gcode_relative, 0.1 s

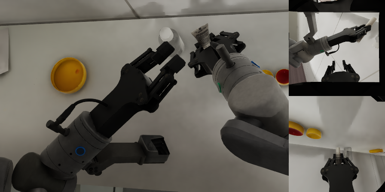R 399 -98 44, 59 38 -71, -58 82 -3, 18. L 330 -71 183, 67 -73 15, 69 53 -49, 29. Camera 160 -194 701, 21 28 -94, 7 -96 -27

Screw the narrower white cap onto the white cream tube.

T1 G91 G1 X0.1 Y0.4 Z-1.9 A0.0 B0.0 C0.0 S0.0
T2 G91 G1 X0.0 Y0.0 Z0.0 A0.0 B0.0 C0.0 S29.6
